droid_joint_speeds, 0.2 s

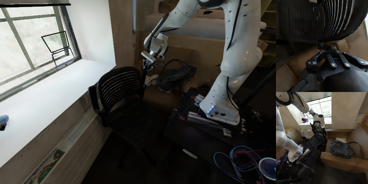R joints -17 28 4 -124 47 162 40, 596 -127 99, 30 20 -93, 95 -18 27, 25. Camera 117 689 620, 43 -63 -64, -82 -58 2

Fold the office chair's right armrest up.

[0.21, 0.12, -0.28, 0.32, -0.45, -0.46, 0.52, 1.00]
